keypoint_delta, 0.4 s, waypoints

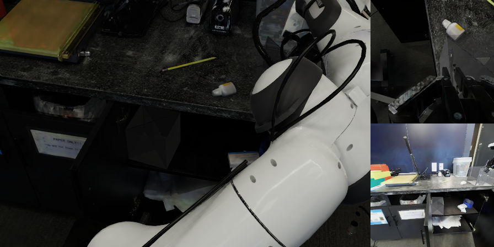R 243 714 888, -50 84 20, 35 -2 94, 16. Camera 1228, 0 71 71, 100 0 0

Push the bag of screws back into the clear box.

R500501498502501503499502495
